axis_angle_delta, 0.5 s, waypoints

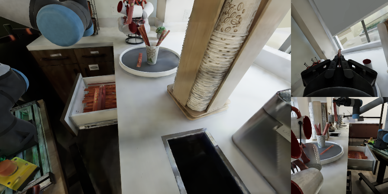R 632 -16 432, 99 13 -1, 11 -89 -44, 4. Camera 271 -527 403, 47 56 -68, 78 -63 2

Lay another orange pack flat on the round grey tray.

position: -1.1 3.7 -13.2; rotation: 0.84 0.46 -0.29 44.2; gripper: 0.0
